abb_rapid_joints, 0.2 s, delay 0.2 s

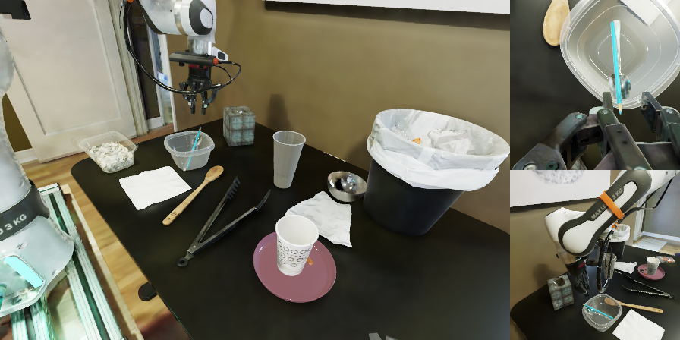R joints 32 36 -1 -95 -1 117 -6, 528 309 176, -21 -16 -96, -60 80 0, 35. Camera 90 -447 501, 58 60 -55, 74 -67 6
MoveAbsJ [31.7,36.1,-1.1,-95.3,-1.0,117.0,-6.3], vmax, fine, tool0;
g_MoveTo 34.8;

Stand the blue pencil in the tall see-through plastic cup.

MoveAbsJ [31.7,36.4,-1.1,-96.4,-1.0,118.6,-6.3], vmax, fine, tool0;
g_MoveTo 28.6;
